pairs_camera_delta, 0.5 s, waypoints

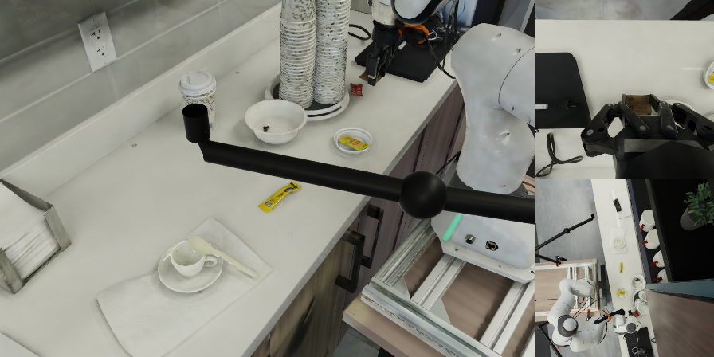R 297 -274 1274, -1 72 70, -57 57 -60, 57. Camera 729, -2 -74 -68

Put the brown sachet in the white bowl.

position x=-57 y=+65 z=-108 rotation rx=+3.5 ry=+14.1 rz=+17.8 grip=-40
